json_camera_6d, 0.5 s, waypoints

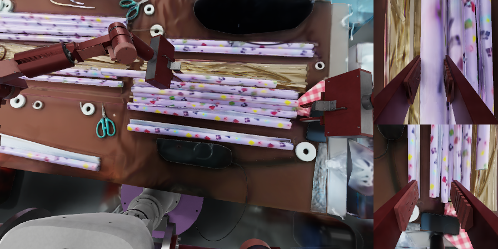R 375 -37 589, -30 10 95, 11 -98 14, 37. L -31 -192 751, 52 18 84, -10 98 -16, 23. Base. Camera 820, -5 -14 -99
{"right": {"position": [0.375, -0.037, 0.589], "rotation": [-0.948, -0.146, -0.284, 0.111, -0.984, 0.136], "gripper": 0.037}, "left": {"position": [-0.031, -0.192, 0.751], "rotation": [0.850, 0.002, -0.527, -0.099, 0.983, -0.155], "gripper": 0.023}, "base": [0.000, 0.000, 0.000]}

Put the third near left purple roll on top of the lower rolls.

{"right": {"position": [0.375, -0.036, 0.589], "rotation": [-0.948, -0.144, -0.284, 0.108, -0.985, 0.136], "gripper": 0.037}, "left": {"position": [0.082, -0.101, 0.743], "rotation": [0.848, 0.016, -0.529, -0.113, 0.982, -0.151], "gripper": 0.017}, "base": [0.000, 0.000, 0.000]}
